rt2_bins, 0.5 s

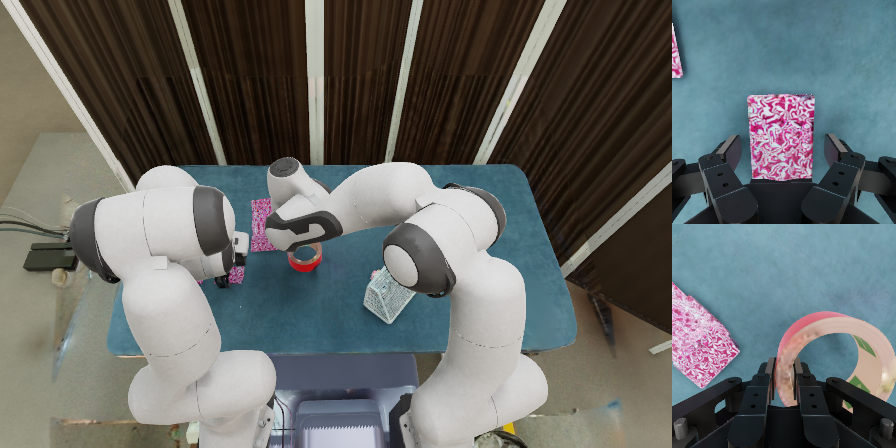R 458 145 108, 0 0 -100, -61 -79 0, 14. L 391 343 17, 0 0 -100, -100 -7 0, 72. Camera -152 26 1131, 55 0 -83, 3 -100 3

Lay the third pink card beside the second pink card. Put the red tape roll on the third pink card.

0 128 129 128 128 128 129 254 128 144 168 115 127 127 38
